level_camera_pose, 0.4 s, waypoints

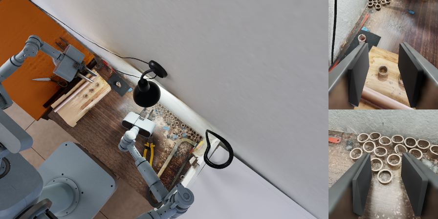R -65 1339 281, 32 66 68, 90 0 -43, 33. L -349 1215 426, 66 69 -31, -35 -9 -93, 33. Camera 1382, 2 98 21, 100 -2 0
R484835320532566568590500457033 L413804357566569469465491407033

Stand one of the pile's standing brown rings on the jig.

R483839321522568570596500471033 L413804357566569469465491407032
